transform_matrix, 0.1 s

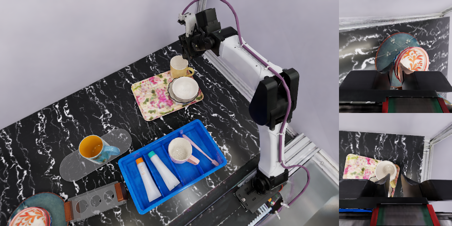R 580 -379 146, 72 4 -70, 6 -100 0, 34. L 287 442 58, 50 52 -69, 86 -26 43, 19. Camera 153 2 757, 35 -24 -91, -56 -83 0
right matrix: 0.696 0.062 0.716 0.580 0.045 -0.998 0.043 -0.379 0.717 0.002 -0.697 0.146; gripper: 0.034
left matrix: -0.046 0.864 0.501 0.287 0.817 -0.256 0.517 0.442 0.575 0.433 -0.694 0.058; gripper: 0.019

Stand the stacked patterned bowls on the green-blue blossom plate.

right matrix: 0.694 0.061 0.717 0.581 0.045 -0.998 0.042 -0.379 0.718 0.003 -0.696 0.146
left matrix: -0.045 0.864 0.501 0.288 0.817 -0.256 0.516 0.442 0.575 0.432 -0.695 0.053; gripper: 0.000
